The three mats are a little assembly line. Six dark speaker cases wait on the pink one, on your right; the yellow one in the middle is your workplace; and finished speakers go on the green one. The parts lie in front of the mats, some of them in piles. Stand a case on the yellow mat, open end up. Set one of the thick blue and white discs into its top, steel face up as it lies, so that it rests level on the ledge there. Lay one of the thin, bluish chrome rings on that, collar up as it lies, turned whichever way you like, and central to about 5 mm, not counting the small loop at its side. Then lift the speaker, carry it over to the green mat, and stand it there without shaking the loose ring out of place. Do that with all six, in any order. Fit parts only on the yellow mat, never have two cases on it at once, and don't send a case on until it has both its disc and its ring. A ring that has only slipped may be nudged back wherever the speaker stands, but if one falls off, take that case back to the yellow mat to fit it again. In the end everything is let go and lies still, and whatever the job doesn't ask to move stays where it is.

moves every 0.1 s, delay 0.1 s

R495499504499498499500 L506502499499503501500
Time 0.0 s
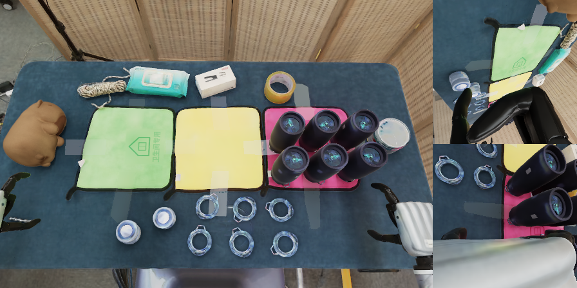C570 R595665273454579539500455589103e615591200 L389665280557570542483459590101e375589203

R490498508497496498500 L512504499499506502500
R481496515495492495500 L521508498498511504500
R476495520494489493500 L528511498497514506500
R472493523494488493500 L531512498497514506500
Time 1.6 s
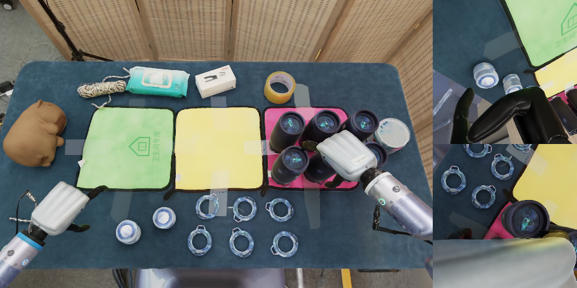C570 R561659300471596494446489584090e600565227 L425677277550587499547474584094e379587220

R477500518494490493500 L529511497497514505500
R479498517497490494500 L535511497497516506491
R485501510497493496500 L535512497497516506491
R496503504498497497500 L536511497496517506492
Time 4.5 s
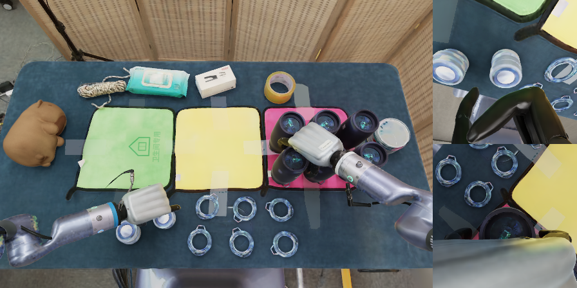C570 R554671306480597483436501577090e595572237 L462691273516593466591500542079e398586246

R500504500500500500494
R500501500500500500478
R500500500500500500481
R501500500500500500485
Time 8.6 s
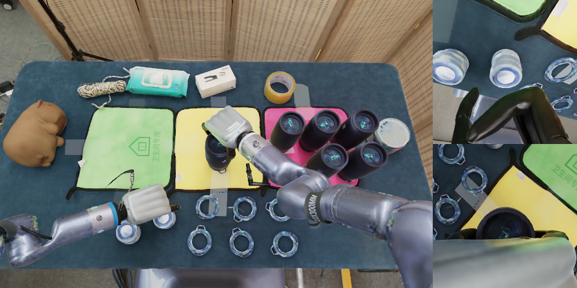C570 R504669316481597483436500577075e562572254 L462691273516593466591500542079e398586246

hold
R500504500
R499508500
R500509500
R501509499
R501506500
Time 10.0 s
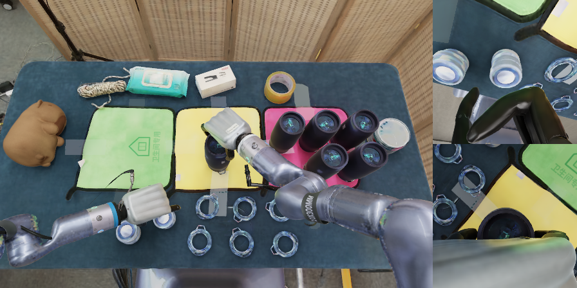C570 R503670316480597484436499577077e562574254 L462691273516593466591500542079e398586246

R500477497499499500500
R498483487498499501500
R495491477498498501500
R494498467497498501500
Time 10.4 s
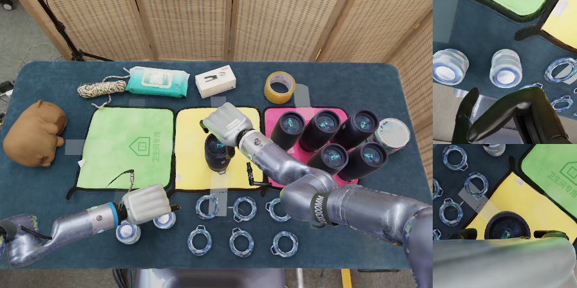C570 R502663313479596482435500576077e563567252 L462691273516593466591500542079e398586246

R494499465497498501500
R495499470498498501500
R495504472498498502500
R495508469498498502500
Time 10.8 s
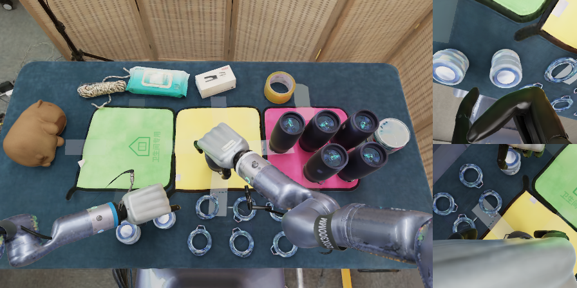C570 R499662300478595479432501574077e562563250 L462691273516593466591500542079e398586246

R495511467497498501500
R495516469497498501500
R495520471498498502500
R496522470497498502500
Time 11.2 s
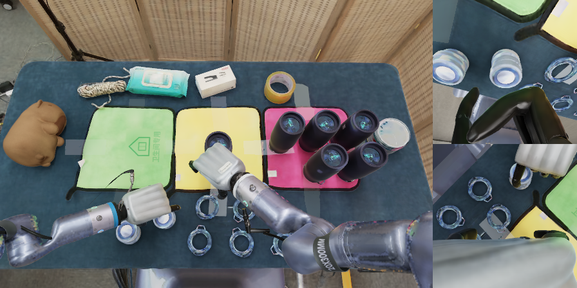C570 R497666288476594476430501571077e562566252 L462691273516593466591500542079e398586246

R496524472497498501505
R496526474497498501505
R496527474497497502500
R496528475497497502500
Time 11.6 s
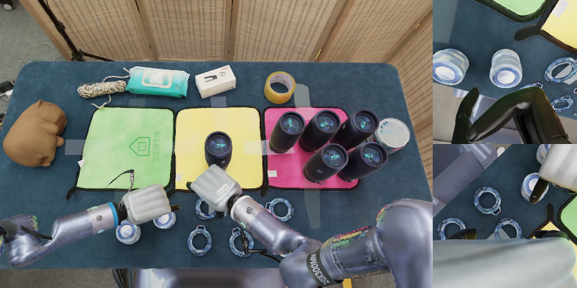C570 R494676277474592472428501569079e561576255 L462691273516593466591500542079e398586246

R496530477497498502500
R497529477497498501500
R497529477498497501500
R496528478498497502500
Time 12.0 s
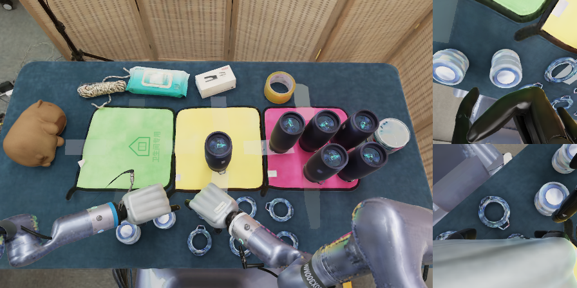C570 R493687269473591468426501567079e561588256 L462691273516593466591500542079e398586246

R497526480497498501500
R499517486
R499513489499499501500
R499513490
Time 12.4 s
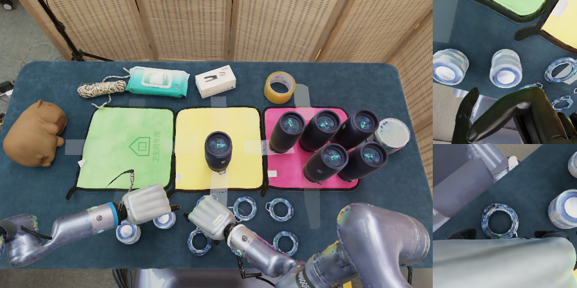C570 R491695263472590465424501565079e561598255 L462691273516593466591500542079e398586246

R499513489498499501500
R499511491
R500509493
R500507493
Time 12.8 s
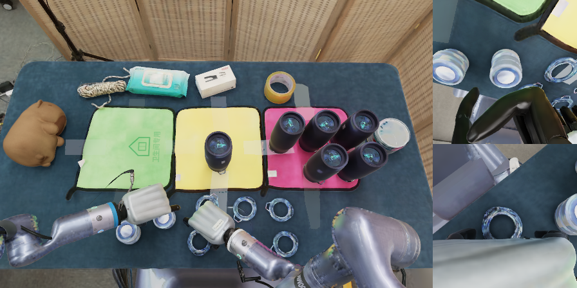C570 R491700260471589464423501564079e561603254 L462691273516593466591500542079e398586246

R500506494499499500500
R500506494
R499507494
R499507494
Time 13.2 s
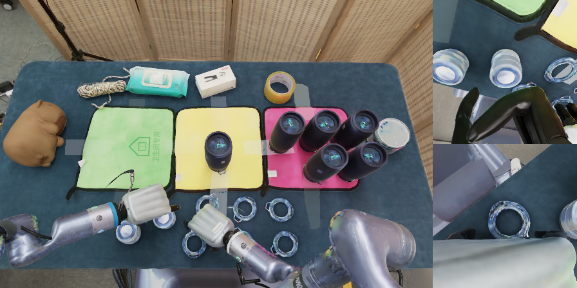C570 R490702258471589463423501564079e561606254 L462691273516593466591500542079e398586246

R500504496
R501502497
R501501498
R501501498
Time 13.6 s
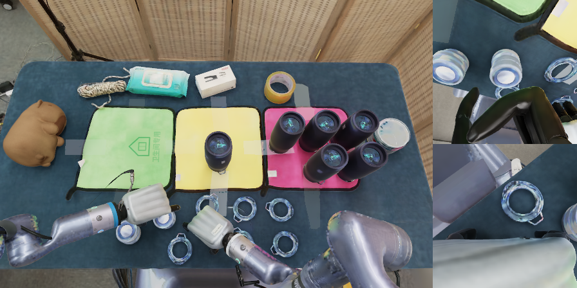C570 R490703257471589463423501564079e560607253 L462691273516593466591500542079e398586246

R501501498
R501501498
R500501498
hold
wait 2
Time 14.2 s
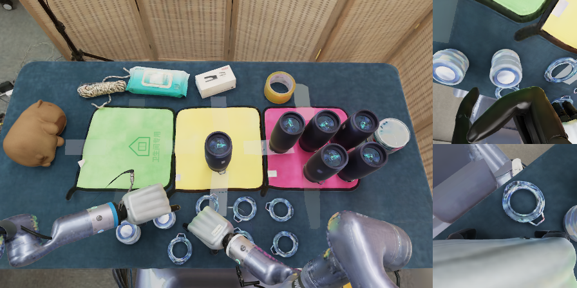C570 R490703257472589463423502564079e560607253 L462691273516593466591500542079e398587246

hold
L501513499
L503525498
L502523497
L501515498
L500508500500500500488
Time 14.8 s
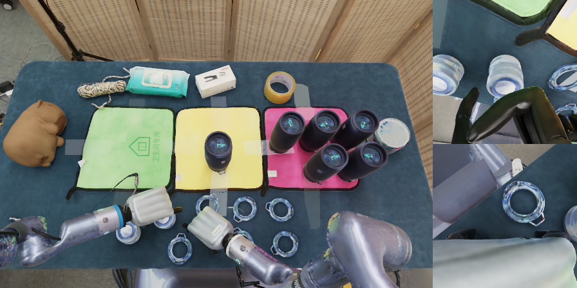C570 R490703257472589463423502564079e560607253 L463698273515593466591500541079e399593246

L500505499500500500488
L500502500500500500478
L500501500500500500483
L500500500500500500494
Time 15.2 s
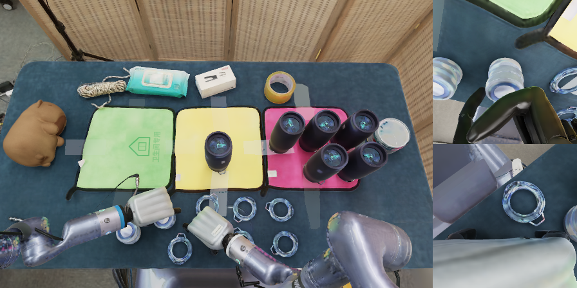C570 R490703257472589463423502564079e560607253 L463700273515593466591500541058e399595246

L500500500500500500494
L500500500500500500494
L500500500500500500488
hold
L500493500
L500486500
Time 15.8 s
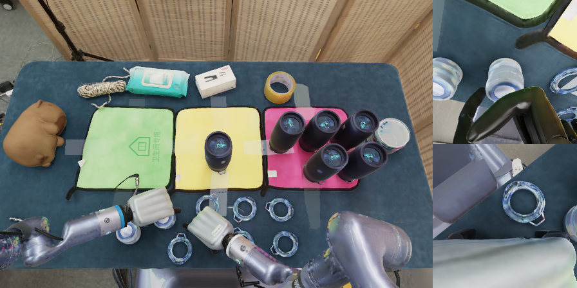C570 R490703257472589463423502564079e560607253 L463700273515593466591500541058e400594246

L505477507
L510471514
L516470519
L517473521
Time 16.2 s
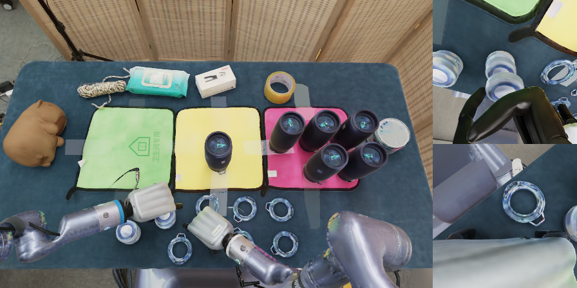C570 R490703257472589463423502564079e560607253 L466691276515593466591500542058e400586247

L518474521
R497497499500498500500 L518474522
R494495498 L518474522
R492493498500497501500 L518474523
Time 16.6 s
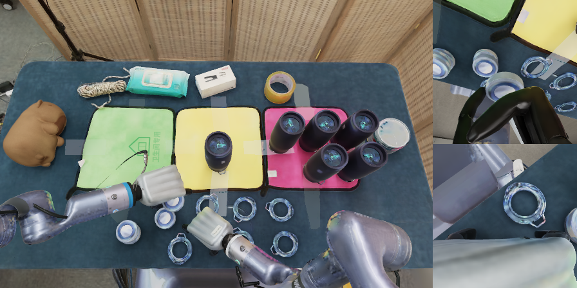C570 R489702256472588462422502562079e560606254 L474680284516592465591500542058e406578250

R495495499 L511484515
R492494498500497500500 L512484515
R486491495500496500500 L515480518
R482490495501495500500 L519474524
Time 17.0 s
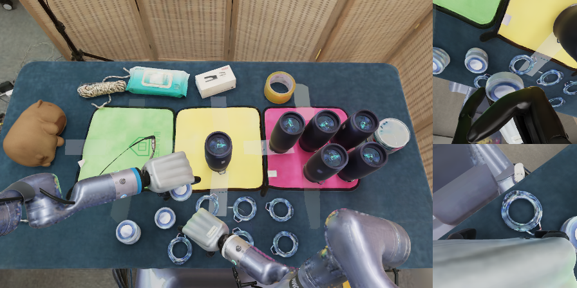C570 R486700255473588461420502559079e558605254 L479674290516592465591501542058e411573252

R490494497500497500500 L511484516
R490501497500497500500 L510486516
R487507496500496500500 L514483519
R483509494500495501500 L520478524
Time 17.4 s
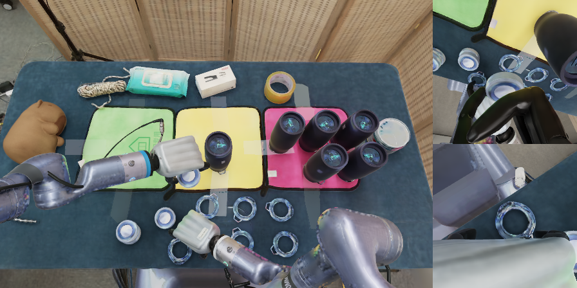C570 R481699253476588460417502555079e555603255 L485666297516592465591501542058e417568253

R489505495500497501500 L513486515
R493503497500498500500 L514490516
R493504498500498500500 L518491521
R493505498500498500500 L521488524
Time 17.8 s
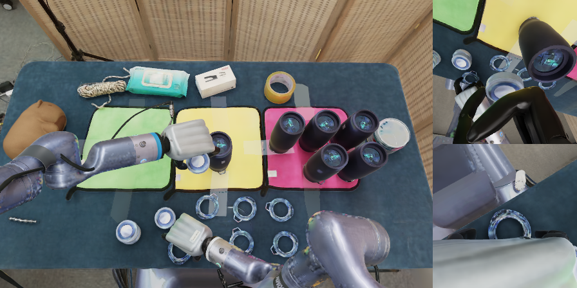C570 R477702251477588459414502552079e552606254 L491660304516592465591501543058e424566255

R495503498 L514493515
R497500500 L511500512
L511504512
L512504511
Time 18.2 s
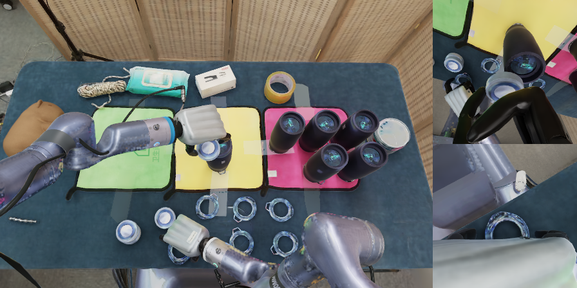C570 R476703251478588458414502551079e551606254 L497659312516593466591500542058e432568257

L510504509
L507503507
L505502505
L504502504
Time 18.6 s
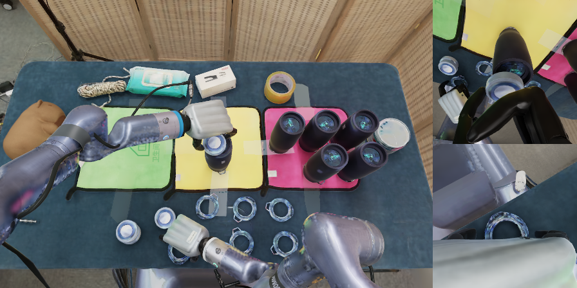C570 R476703251477588458414502551079e550606254 L500660315515593466591500542058e435571258

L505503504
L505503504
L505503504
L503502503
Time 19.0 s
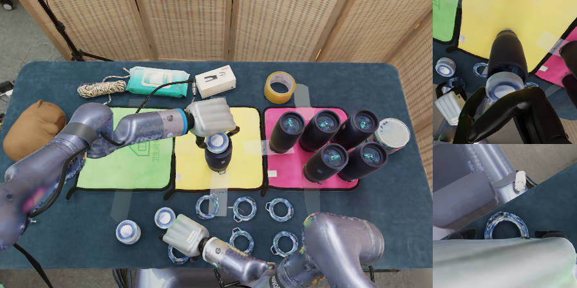C570 R476703251477588458414502551079e550606254 L502661317515593466591500542058e438573258

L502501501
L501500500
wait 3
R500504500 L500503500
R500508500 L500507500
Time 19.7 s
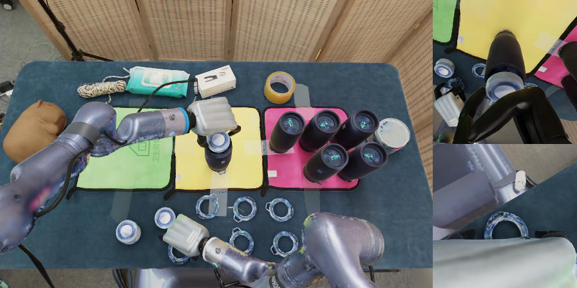C570 R476703252477588459414501551079e550607254 L503661317515593466591500541058e438575259

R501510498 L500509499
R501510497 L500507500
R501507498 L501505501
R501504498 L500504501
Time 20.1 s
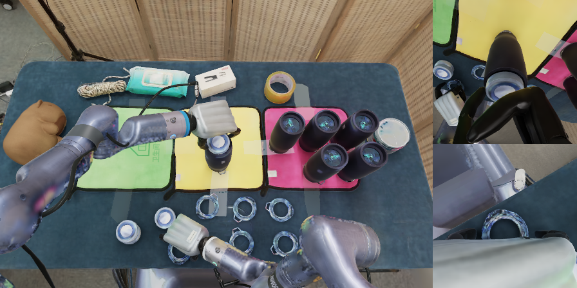C570 R475706251477588459414501551079e550609253 L502664317515593466591501541058e439576259

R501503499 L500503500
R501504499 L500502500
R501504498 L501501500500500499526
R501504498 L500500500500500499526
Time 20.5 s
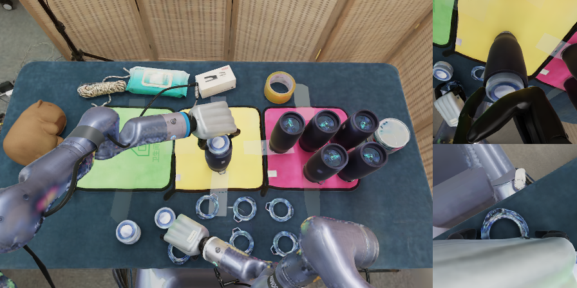C570 R476707251477588459414501551079e550610253 L502666317515593466591500541058e439577259

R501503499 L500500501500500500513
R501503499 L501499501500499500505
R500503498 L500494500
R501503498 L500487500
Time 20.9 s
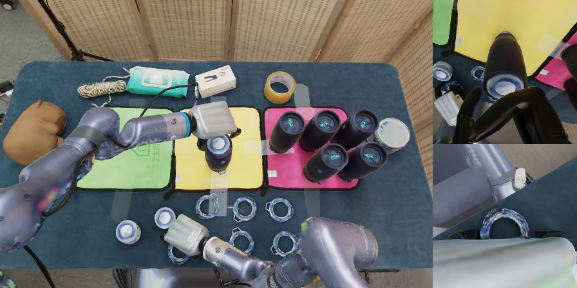C570 R475708251477588459414501551079e550611253 L502665317515593466591500541070e438576259

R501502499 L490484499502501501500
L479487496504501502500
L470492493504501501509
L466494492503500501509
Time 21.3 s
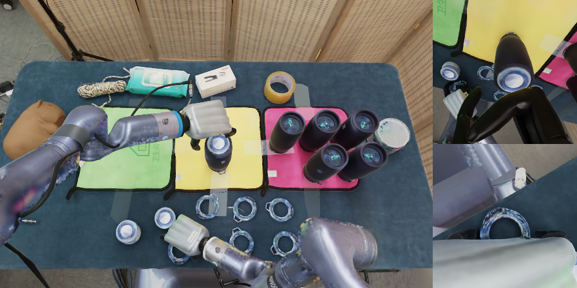C570 R476708251477588459414501551079e550611253 L496660315513595471592500539073e433571257

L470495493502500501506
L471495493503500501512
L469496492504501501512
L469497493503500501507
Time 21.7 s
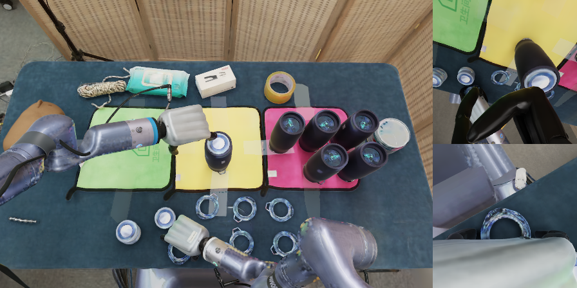C570 R476709251477588459414502551079e550611253 L485659312510596475593500538081e425567255

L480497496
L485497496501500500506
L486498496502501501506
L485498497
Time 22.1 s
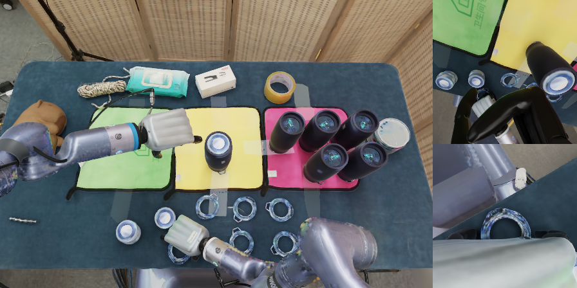C570 R476709251477588459414502551080e550611253 L476658310509597478593500537085e419565253

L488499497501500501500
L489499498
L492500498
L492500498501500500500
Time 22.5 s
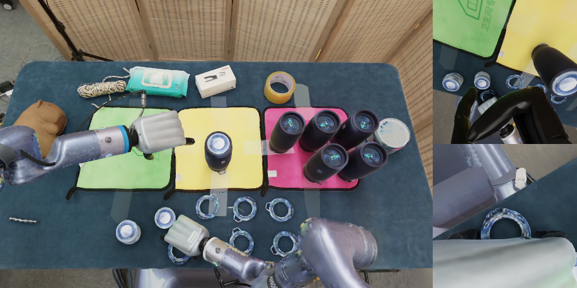C570 R476709251477588459414502551080e550611253 L472657309508597479593500537086e416563251

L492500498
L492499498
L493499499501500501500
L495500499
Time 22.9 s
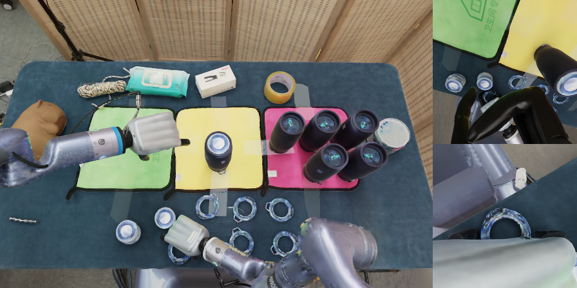C570 R476709251477588459414502551080e550611253 L470657309508598480593500536086e415563250

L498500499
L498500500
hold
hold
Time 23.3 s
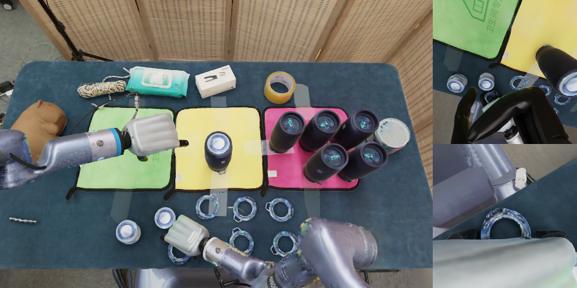C570 R476709251477588459414502551080e550611253 L469657308507598481593500536086e414563250

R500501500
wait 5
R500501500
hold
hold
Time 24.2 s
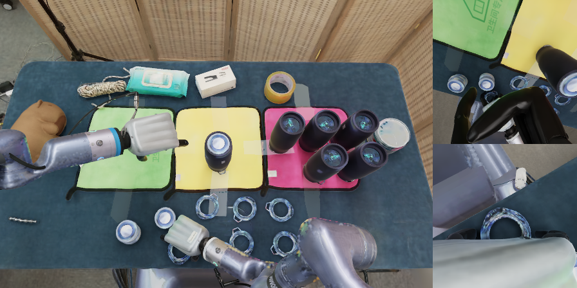C570 R476709251477588459414502551080e550612252 L469657308507598481593500536086e414562250

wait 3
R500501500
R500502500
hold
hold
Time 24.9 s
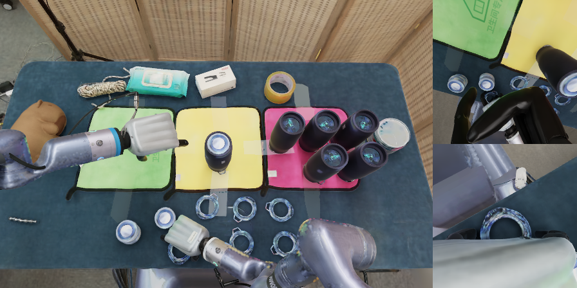C570 R476709251477588459414502551080e550612252 L469657308507598481593500536086e414562250

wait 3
R500502500
hold
hold
R500500500
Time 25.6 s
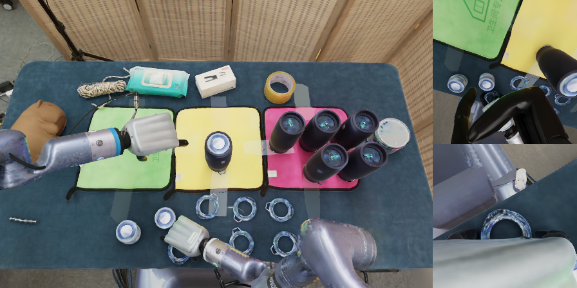C570 R476709251477588458414501550080e550612252 L469657308507598481593500536086e414562250

hold
hold
hold
hold
